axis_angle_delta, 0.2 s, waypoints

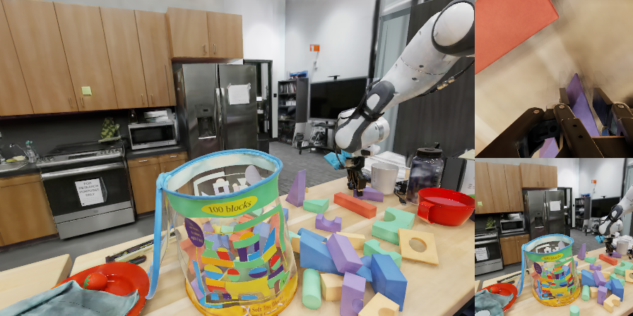R 535 -310 26, -12 -12 -99, 75 -66 -1, 31. Camera 113 556 437, 80 -53 -27, -57 -82 -7

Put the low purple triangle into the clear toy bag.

position: -0.5 0.0 0.1; rotation: -0.70 0.34 0.63 0.7; gripper: 0.0
